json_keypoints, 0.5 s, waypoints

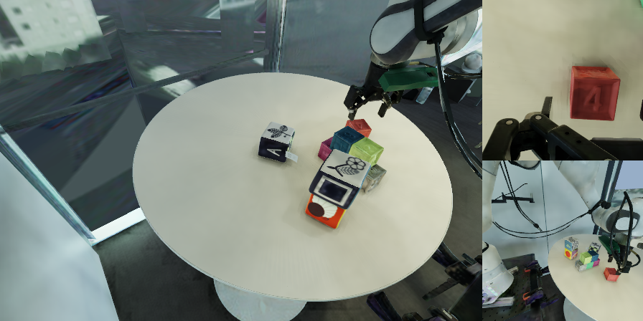R 618 -183 87, -1 -2 -100, 42 91 -2, 87. Camera 319 455 523, 58 -39 -71, -56 -83 0
{"arm": {"points": [619.2, -180.5, 206.6, 595.9, -231.3, 87.7, 640.4, -134.1, 85.5]}}

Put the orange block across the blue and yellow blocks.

{"arm": {"points": [626.8, -183.4, 155.6, 602.4, -230.9, 35.4, 650.6, -134.7, 35.7]}}
